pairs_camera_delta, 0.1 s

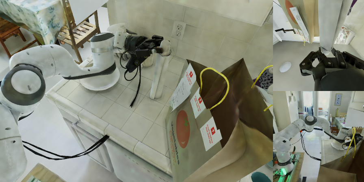R 105 -169 717, 74 21 -64, 61 -62 50, 50. Camera 762, 0 -62 -78

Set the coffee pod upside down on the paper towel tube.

position x=-1 y=-2 z=-1 rotation rx=+0.0 ry=-0.1 rz=+0.0 grip=+30
